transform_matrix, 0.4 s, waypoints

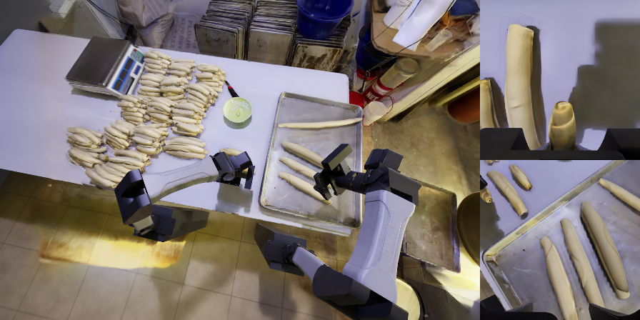R 283 -345 192, 31 42 -85, 78 -63 -2, 74. L 265 47 56, 11 -3 -99, -99 0 -11, 29. Camera 113 -75 794, 30 7 -95, 21 -98 -1
right matrix: 0.542 0.780 0.313 0.283 0.658 -0.625 0.420 -0.345 0.523 -0.021 -0.852 0.192; gripper: 0.074
left matrix: 0.002 -0.994 0.112 0.265 -1.000 -0.005 -0.027 0.047 0.027 -0.112 -0.993 0.056; gripper: 0.029

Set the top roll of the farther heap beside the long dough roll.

right matrix: 0.541 0.781 0.313 0.283 0.657 -0.625 0.422 -0.345 0.525 -0.022 -0.851 0.192
left matrix: 0.025 -0.990 0.141 0.269 -0.999 -0.028 -0.020 0.032 0.024 -0.140 -0.990 0.047; gripper: 0.027
